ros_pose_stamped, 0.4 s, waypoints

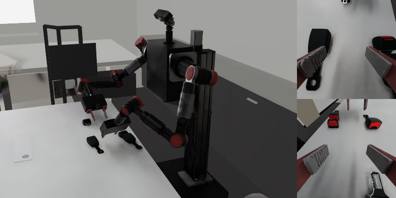R 431 -147 66, -12 81 -57, 99 15 0, 70. L 439 91 64, 13 -68 -72, -98 -19 0, 70. Base. Camera 834 1663 855, -35 -87 -34, -93 37 0
right_pose: {position: {x: 0.4309, y: -0.1472, z: 0.0658}, orientation: {x: -0.576, y: -0.673, z: -0.303, w: 0.352}}
right_gripper: {position: 0.0700}
left_pose: {position: {x: 0.4394, y: 0.0906, z: 0.0643}, orientation: {x: 0.714, y: -0.590, z: 0.289, w: 0.240}}
left_gripper: {position: 0.0697}
base: {forward: 0.0000, left: 0.0000, turn_left: 0.000}

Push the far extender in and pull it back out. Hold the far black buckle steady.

right_pose: {position: {x: 0.5038, y: -0.2600, z: 0.0624}, orientation: {x: -0.590, y: -0.659, z: -0.312, w: 0.348}}
left_pose: {position: {x: 0.5151, y: 0.0754, z: 0.0611}, orientation: {x: 0.706, y: -0.601, z: 0.285, w: 0.243}}
left_gripper: {position: 0.0700}
